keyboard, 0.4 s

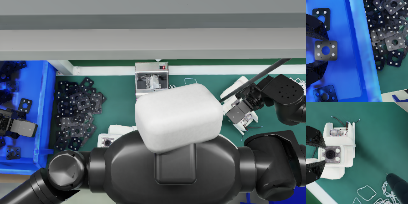R 346 1151 186, 3 100 3, -65 -1 76, 31. L -498 1149 96, 0 100 0, -25 0 -97, 44. Camera 1270, 0 99 16, 100 0 0

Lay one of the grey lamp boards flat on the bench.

R> d1 f2 w1 x10 L> z16
